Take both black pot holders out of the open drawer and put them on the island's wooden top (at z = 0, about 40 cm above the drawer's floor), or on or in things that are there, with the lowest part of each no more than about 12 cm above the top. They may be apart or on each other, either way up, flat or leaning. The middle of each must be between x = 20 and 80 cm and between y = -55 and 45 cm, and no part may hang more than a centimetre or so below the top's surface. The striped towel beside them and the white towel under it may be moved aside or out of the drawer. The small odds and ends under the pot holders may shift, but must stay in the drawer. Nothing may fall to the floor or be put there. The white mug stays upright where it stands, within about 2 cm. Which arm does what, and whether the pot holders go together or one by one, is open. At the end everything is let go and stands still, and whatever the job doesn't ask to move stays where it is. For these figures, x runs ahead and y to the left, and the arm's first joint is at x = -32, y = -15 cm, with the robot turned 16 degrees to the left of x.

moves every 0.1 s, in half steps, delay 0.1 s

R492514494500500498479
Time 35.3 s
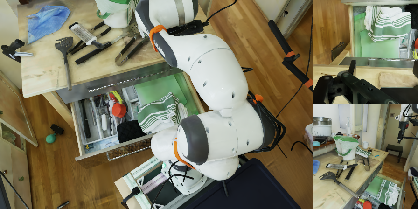C563 R516697416513599500405513472088e535629299

R483528490499500496479
R468556479500502492481
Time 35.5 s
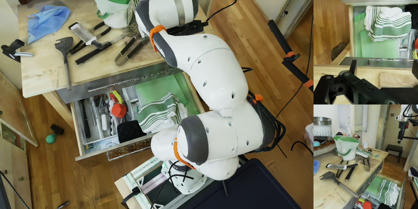C563 R515697416514599500405513471076e534629299

R454578470502502489491
R440604463503502485500
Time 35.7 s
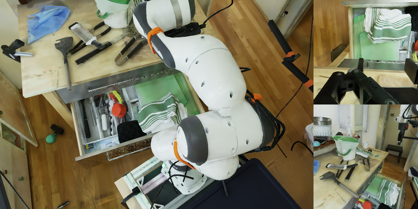C563 R512702414516599499405515471067e534628299

R434620456504504483500
R433630453504504481500
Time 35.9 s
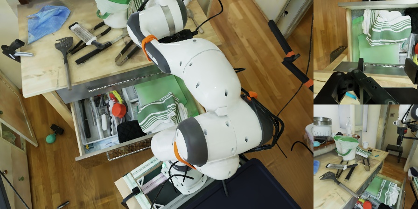C563 R507710411519598498406518472067e533628299

R433632453505504478500
R435632452505504478500
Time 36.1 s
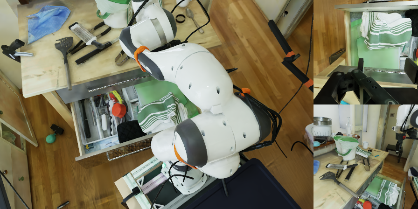C563 R503717408523597498406521472067e532628300

R433630454505504478500
R433630454503504479500
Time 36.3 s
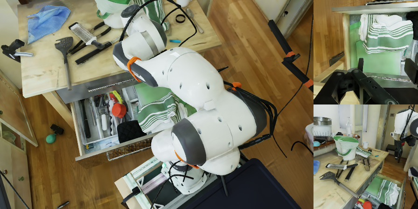C563 R496729403529596498408528473067e529627303

R434630456504502481500
R432632459504502481500
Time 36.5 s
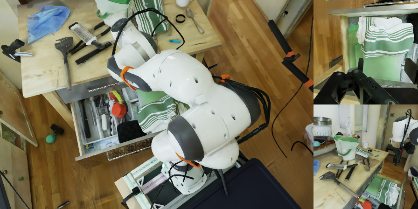C563 R490739399534594498409533473067e526626307

R430632459504504481500
R430632457501504479500
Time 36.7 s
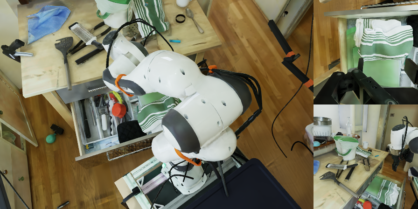C563 R485748395539592499411537474067e522625314

R428634458501504479500
R424634459502504481500
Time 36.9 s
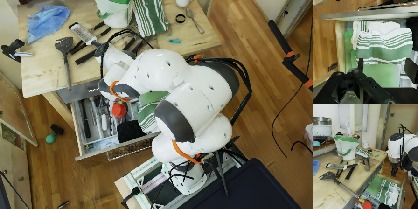C563 R482755392542591499412541474067e518624319

R419634462500504482500
R415636463500504482500
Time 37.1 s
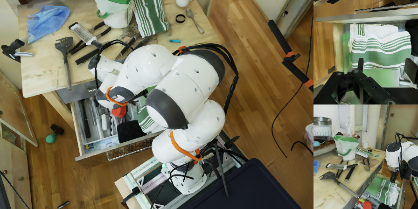C563 R476767387548588500415546475067e510626331

R413638464500506482500
R413642464500506482500
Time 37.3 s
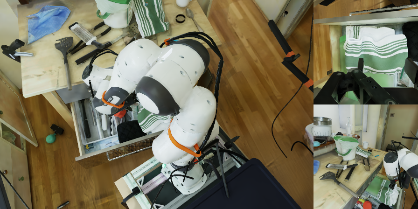C563 R470775384552585500417550475067e503629341

R412644462500506482500
R417646463499506480500
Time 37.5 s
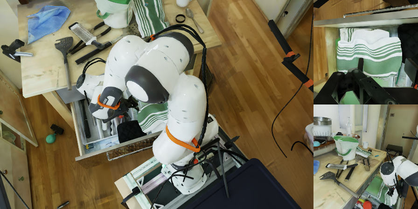C563 R464785380555583499419553476067e495635351

R420646466499506478500
R427646470500506475500
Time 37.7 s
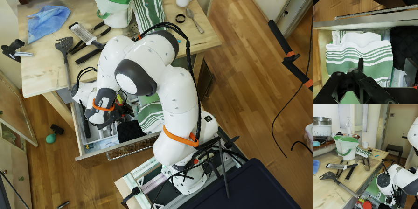C563 R458795376558581498421556476067e486643359

R428646476500506475500
R433646479502504475500
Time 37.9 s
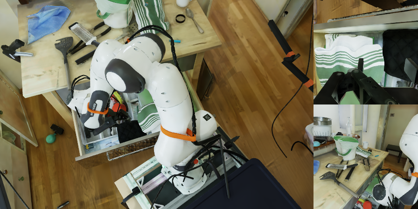C563 R453805373562578497423560476067e477652365

R434646481502504475500
R443632487503504479500
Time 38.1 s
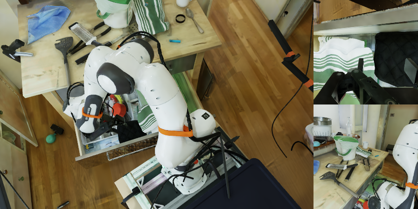C563 R450813371565576496426563476067e471661367

R449618492504502481500
R463588499504502485500
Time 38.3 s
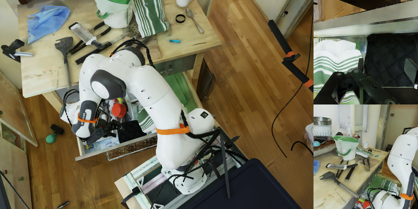C563 R446823369568573496428566477067e464671368

R472562503505502486500
R483534506504502491500
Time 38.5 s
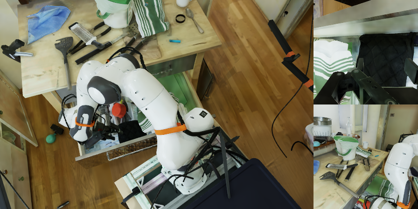C563 R443831368571570496431568477067e459681368

R490514509504502493500
R496500509503502495500
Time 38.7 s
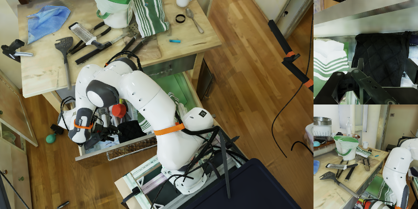C563 R441833368572570496432569477067e457684368

R502494508503502495500
R503492505
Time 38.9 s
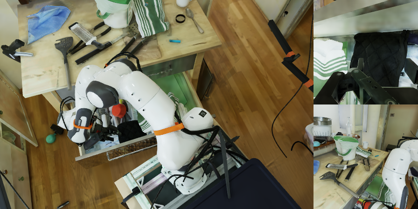C563 R441834369572570496432569477067e457685368

R505494503
R504496501
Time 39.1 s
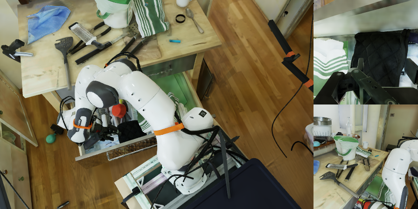C563 R441833369572569496432570478067e457685368

R502498500
hold
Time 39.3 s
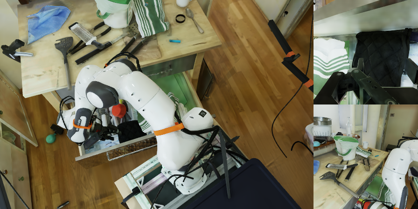C563 R441833369573568496433571478067e457685368

hold
hold
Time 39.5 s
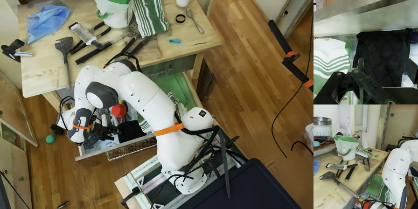C563 R441833369573568496433571478067e457685367

hold
hold
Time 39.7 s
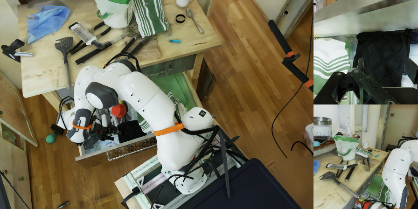C563 R441833369573568496433571479067e457686367

hold
R504516501
R506534501
R511562502
R511588502
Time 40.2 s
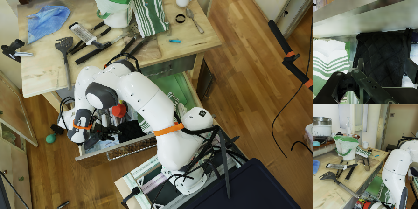C563 R443835369574567496434572479067e456688367

R504578501
R505584503
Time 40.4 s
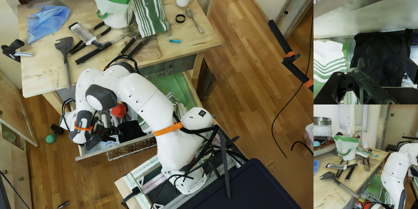C563 R444841369574567495434572479067e455692368

R503584505
R498566509
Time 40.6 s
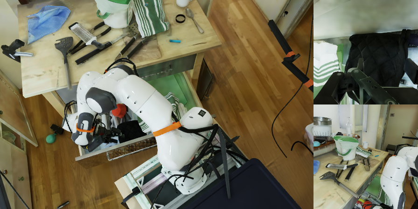C563 R445846368575566495434572479067e454696367

R505556511501496506500
R512548514501496506500
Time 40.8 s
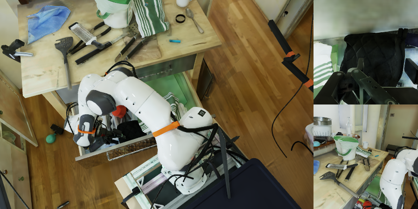C563 R446849369575566494434572479067e454699367

R521538518501496506500
R528528520501496506500
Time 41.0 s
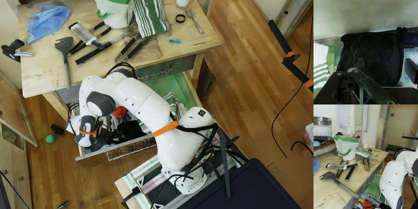C563 R448853369575566494434572480067e454701368

R522520515501496506500
R521514511499496506500
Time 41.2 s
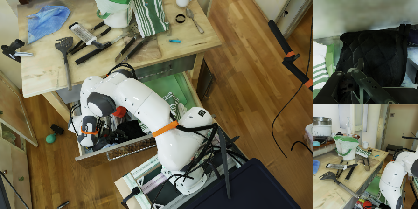C563 R449854371575566495434573481067e454702368

R520508507499496504500
R518506506497496505500
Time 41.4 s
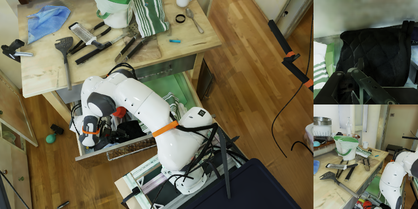C563 R450855371575566495434573481067e454703368

R513504503498496507500
R509504502498496507500
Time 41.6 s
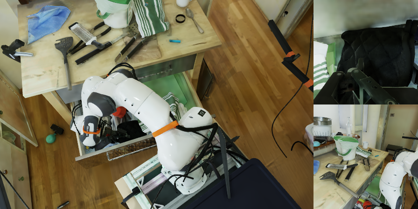C563 R452855372575566495435573481067e454703368

R506502501498496507460
R504498501498496507460
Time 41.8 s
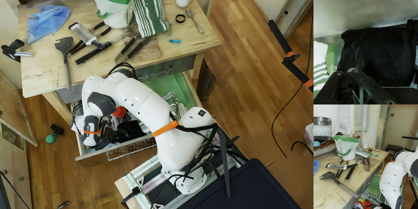C563 R452855372575566495434573481065e454703368

R504494501498496507460
R502488501498496507460
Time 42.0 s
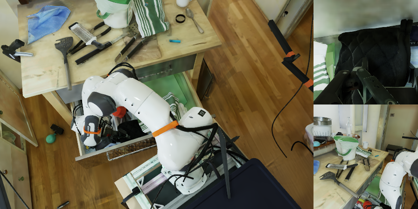C563 R452855372575566495434573480046e454702368

R500484502498496507460
R499482502498496507460
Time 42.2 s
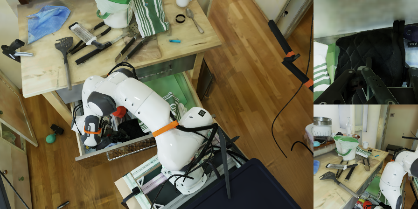C563 R452855372575566495434573481042e455702369

R500482502497496505460
R500482502497496505460
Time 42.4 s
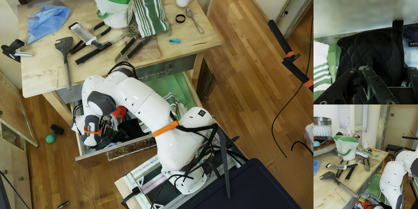C563 R452854372575566496434573481039e455701369

R500488502497496505461
R500492502497496505462
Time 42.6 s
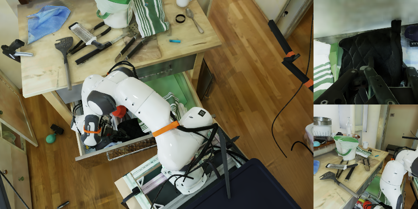C563 R452853372575566496434573481037e455700368

R500494500497496505463
R500496500497496505464
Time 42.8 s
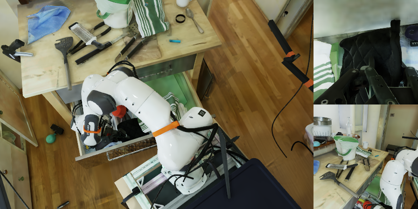C563 R452852372575566496434573481036e455700369

R500496500497496505464
R500496500497498505490
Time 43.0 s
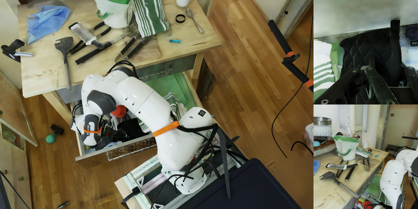C563 R452852372574567496434572480035e455699369

hold
hold
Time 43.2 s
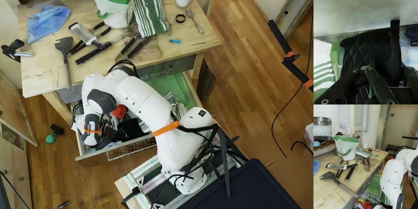C563 R452852372574567496433572479035e455698369

hold
R498490500
